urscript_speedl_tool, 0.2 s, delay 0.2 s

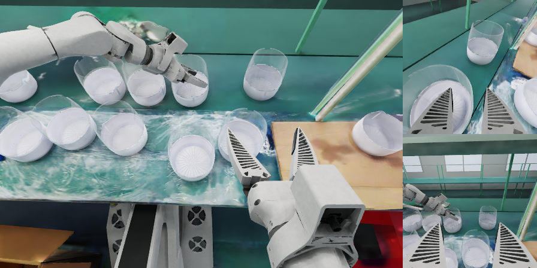R 114 333 173, -2 35 94, 100 2 1, 119. L -14 592 550, 62 73 30, 52 -10 -85, 71. Base. Camera 747, -1 89 46, 100 1 0

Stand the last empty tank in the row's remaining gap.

speedl(in_tool([0.000, 0.000, 0.000, 0.00, 0.00, 0.00]), a=5) # right
rq_move(3) # right
speedl(in_tool([-0.011, -0.003, 0.021, 0.00, 0.00, 0.00]), a=5) # left
rq_move(103) # left
set_base([0.000, 0.000, 0.00])
